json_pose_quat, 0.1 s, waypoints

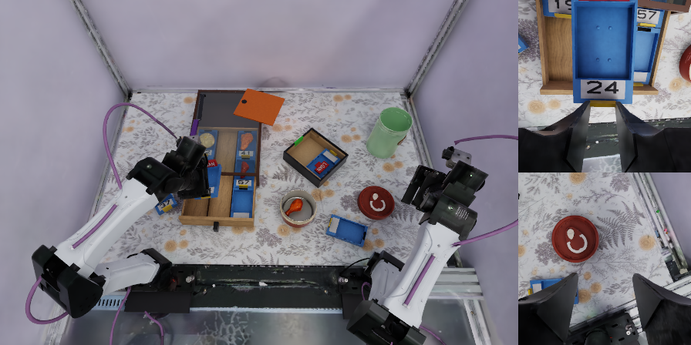R 175 -409 216, 63 -29 -72, -42 -91 0, 64. L 207 177 186, 47 -13 -87, 5 -98 17, 29. Camera -174 -3 966, 49 3 -87, 1 -100 -2
{"right": {"position": [0.175, -0.409, 0.216], "rotation": [0.081, 0.904, -0.199, 0.369], "gripper": 0.064}, "left": {"position": [0.207, 0.177, 0.186], "rotation": [0.078, 0.967, 0.047, 0.240], "gripper": 0.029}}

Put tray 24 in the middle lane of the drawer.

{"right": {"position": [0.176, -0.409, 0.216], "rotation": [0.082, 0.904, -0.197, 0.371]}, "left": {"position": [0.197, 0.162, 0.153], "rotation": [0.120, 0.966, 0.049, 0.222], "gripper": 0.000}}
